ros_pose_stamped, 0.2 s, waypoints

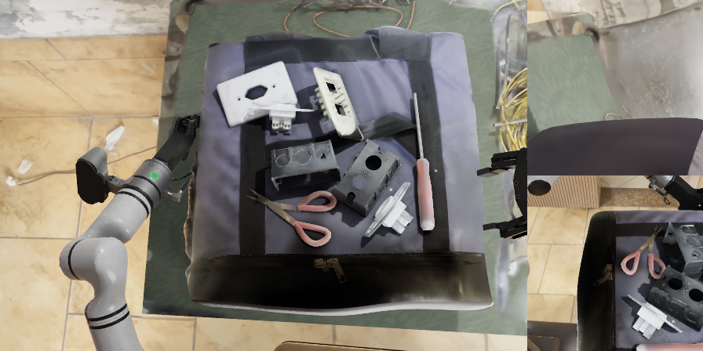R 307 -157 528, -3 59 -81, 100 5 0, 61. L 495 280 310, 80 -25 -54, 46 -32 83, 0. Camera 156 0 1202, 25 17 -95, 4 -99 -16
right_pose: {position: {x: 0.3066, y: -0.1571, z: 0.5278}, orientation: {x: -0.656, y: -0.688, z: -0.213, w: 0.224}}
right_gripper: {position: 0.0612}
left_pose: {position: {x: 0.4952, y: 0.2797, z: 0.3102}, orientation: {x: 0.748, y: 0.460, z: 0.316, w: 0.359}}
left_gripper: {position: 0.0000}

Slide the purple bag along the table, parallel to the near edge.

right_pose: {position: {x: 0.3064, y: -0.1571, z: 0.5276}, orientation: {x: -0.656, y: -0.688, z: -0.214, w: 0.224}}
right_gripper: {position: 0.0617}
left_pose: {position: {x: 0.4931, y: 0.2566, z: 0.3082}, orientation: {x: 0.754, y: 0.452, z: 0.300, w: 0.372}}
